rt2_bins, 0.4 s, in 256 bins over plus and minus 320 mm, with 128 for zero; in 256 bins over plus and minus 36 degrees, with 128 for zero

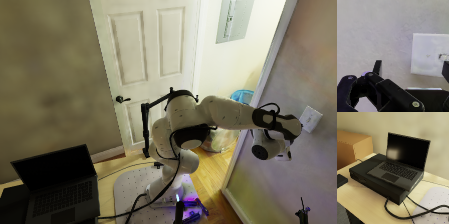R -70 -629 278, 30 -92 -23, 6 -22 97, 84. Camera -550 181 1000, 73 -21 -65, -27 -96 0

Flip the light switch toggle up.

0 131 118 126 128 129 129 0
